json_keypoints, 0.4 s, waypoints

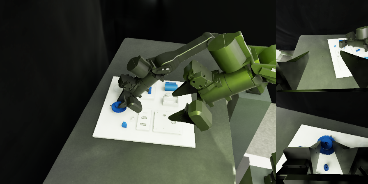R 569 43 54, 66 26 -70, 36 -93 0, 29. L 348 254 288, 78 1 -63, 2 -100 1, 86. Camera 346 694 693, 17 -74 -65, -97 -23 0
{"right": {"points": [489.6, 11.9, 137.8, 560.6, 65.7, 53.6, 578.3, 19.6, 53.6]}, "left": {"points": [255.0, 252.5, 363.0, 349.4, 201.0, 287.8, 347.3, 306.8, 287.2]}}

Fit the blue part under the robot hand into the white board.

{"right": {"points": [490.0, 11.3, 131.6, 561.8, 62.3, 47.4, 577.2, 22.9, 47.3]}, "left": {"points": [255.0, 252.6, 362.9, 349.3, 200.9, 287.8, 347.4, 306.9, 287.2]}}
